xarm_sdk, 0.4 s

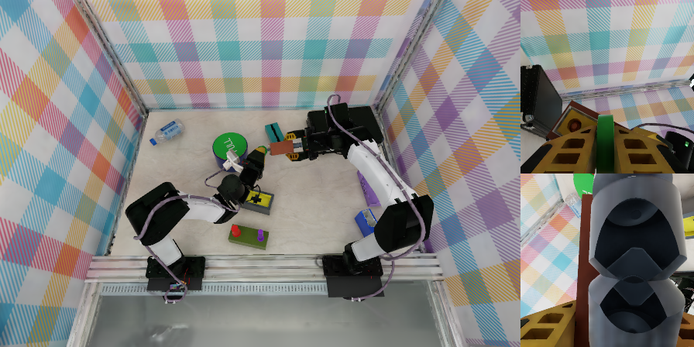R 326 -84 276, 22 83 -52, -79 -16 -60, 40. L 330 0 247, 88 -45 15, -17 1 99, 9. Camera -172 1 967, 50 1 -87, -1 -100 -1
right.set_servo_cartesian([325.6, -83.7, 276.2, -130.9, 37.9, -43.2])
right.set_gripper_position(369)
left.set_servo_cartesian([329.7, -0.3, 247.0, 81.2, -3.9, 63.5])
left.set_gripper_position(85)

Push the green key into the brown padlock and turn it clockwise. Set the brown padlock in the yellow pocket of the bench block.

right.set_servo_cartesian([331.5, -84.5, 273.6, -161.9, 51.7, -66.5])
right.set_gripper_position(0)
left.set_servo_cartesian([322.9, -2.7, 244.8, 81.4, -3.9, 61.7])
left.set_gripper_position(0)
